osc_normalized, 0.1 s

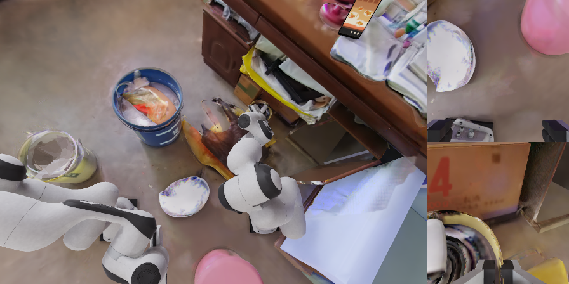R 476 -411 136, 30 -67 -68, -91 -41 0, 4. L -147 144 305, 0 0 -100, -100 -10 0, 78. Camera 33 42 1200, 28 -13 -95, -3 -99 12

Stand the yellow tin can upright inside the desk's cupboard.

[-0.035, -0.027, -0.001, -0.003, 0.002, -0.012, 1.00, 0.000, 0.000, 0.000, 0.000, 0.000, 0.000, -1.00]
